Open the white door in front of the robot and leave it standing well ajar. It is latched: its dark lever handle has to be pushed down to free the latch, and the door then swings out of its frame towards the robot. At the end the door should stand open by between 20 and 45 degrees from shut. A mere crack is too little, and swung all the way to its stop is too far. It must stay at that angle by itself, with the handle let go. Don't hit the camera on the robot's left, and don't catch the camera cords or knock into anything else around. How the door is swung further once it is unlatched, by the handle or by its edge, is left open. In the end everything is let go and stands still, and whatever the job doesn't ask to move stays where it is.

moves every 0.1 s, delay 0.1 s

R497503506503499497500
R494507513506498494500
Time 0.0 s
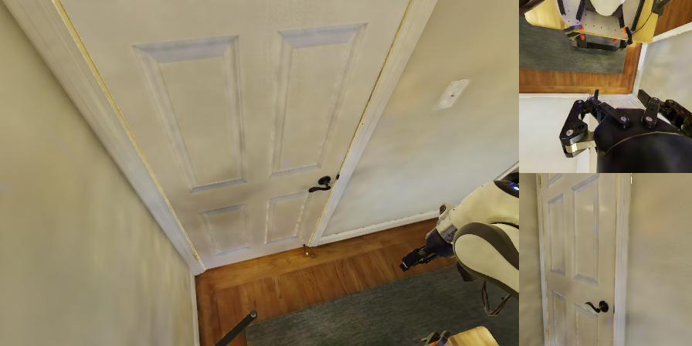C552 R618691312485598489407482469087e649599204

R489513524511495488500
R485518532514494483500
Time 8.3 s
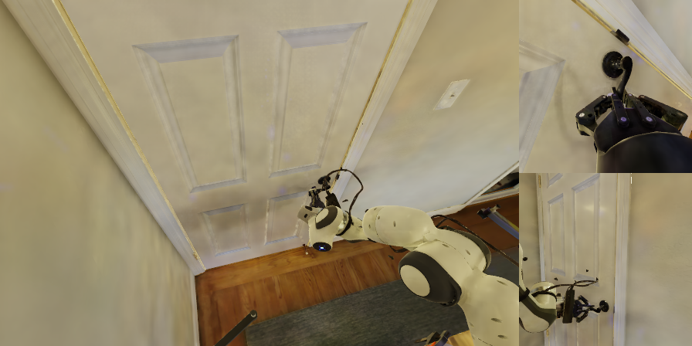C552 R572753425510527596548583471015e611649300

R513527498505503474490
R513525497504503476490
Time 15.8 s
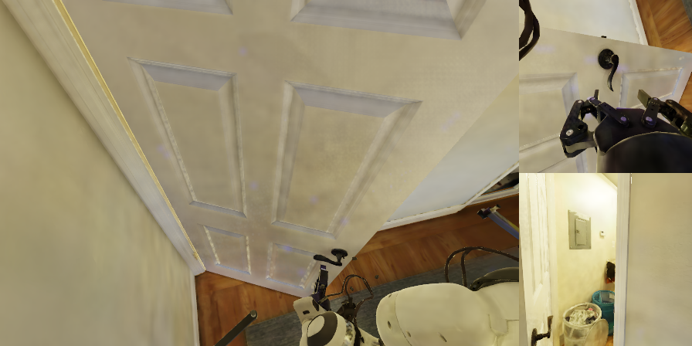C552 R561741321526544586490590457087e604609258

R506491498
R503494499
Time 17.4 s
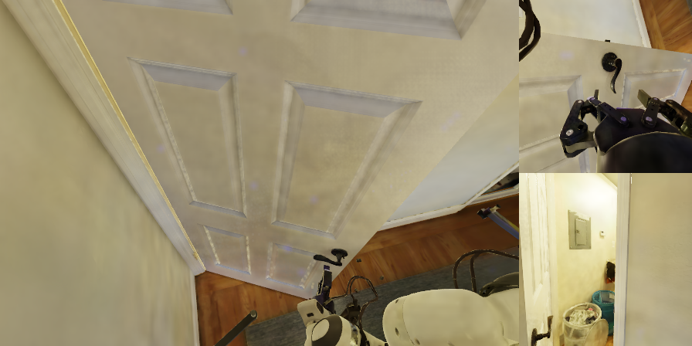C552 R563739321525542587491591459087e606607256

hold
hold
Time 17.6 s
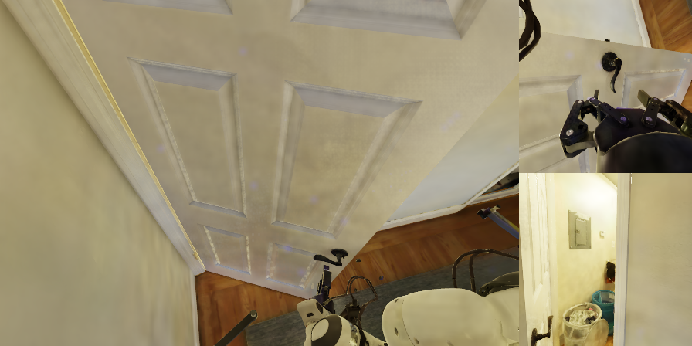C552 R563739321525542587491591459087e606608256

hold
hold
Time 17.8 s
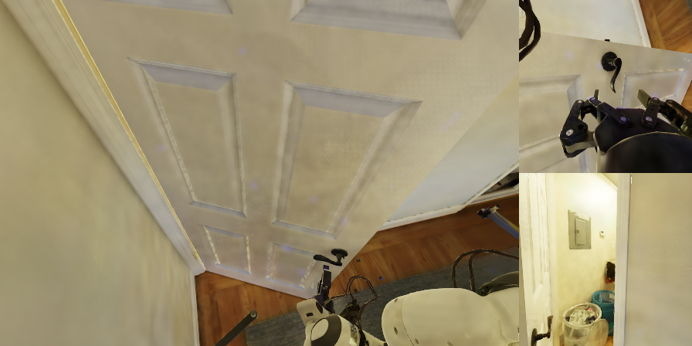C552 R562739321525542587491591459087e606608256

hold
hold
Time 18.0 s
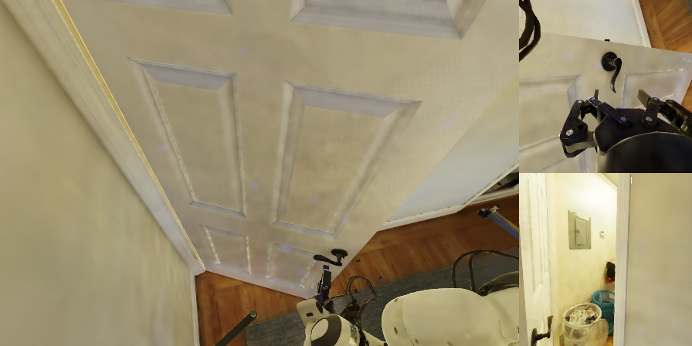C552 R562739321525542587491591459087e606608256

hold
hold
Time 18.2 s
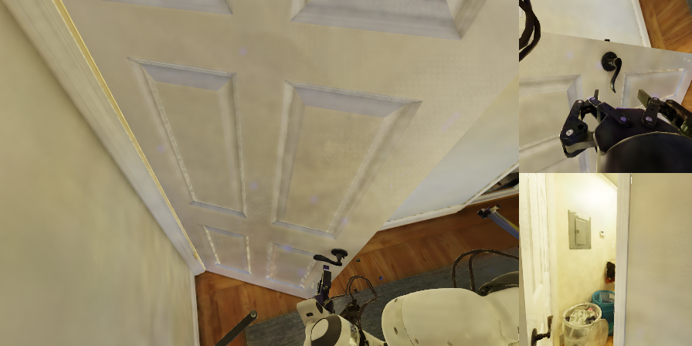C552 R562739321525542587491591459087e606608256

hold
hold
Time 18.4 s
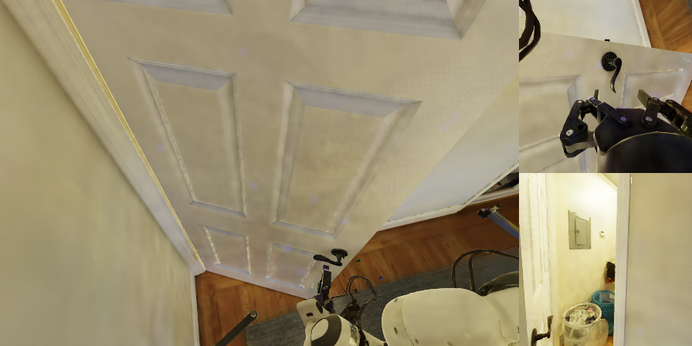C552 R562739321525542587491591459087e606608256

hold
hold
